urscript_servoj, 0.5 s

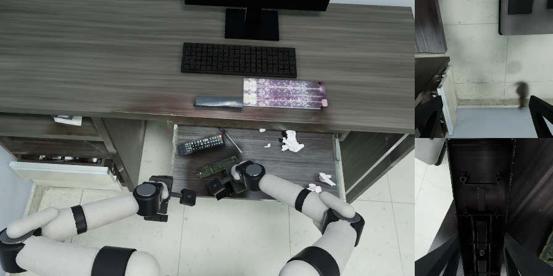R joints -48 31 -74 -92 -27 24 -65, 433 -69 24, 1 0 -100, 86 50 1, 43. L joints -54 72 -75 -142 -8 57 -58, 303 171 156, 0 -1 -100, -100 3 0, 89. Camera -38 22 1282, 46 2 -89, 6 -100 1
servoj([-0.8380, 0.5496, -1.2847, -1.5993, -0.4790, 0.4244, -1.1319]) # right
rq_move(133) # right
servoj([-0.9407, 1.2581, -1.3015, -2.4754, -0.1347, 0.9957, -1.0139]) # left
rq_move(3) # left

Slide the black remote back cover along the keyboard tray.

servoj([-0.8278, 0.5447, -1.2452, -1.5486, -0.4644, 0.4043, -1.1393]) # right
rq_move(148) # right
servoj([-0.9433, 1.2517, -1.3019, -2.4775, -0.1344, 1.0041, -1.0164]) # left
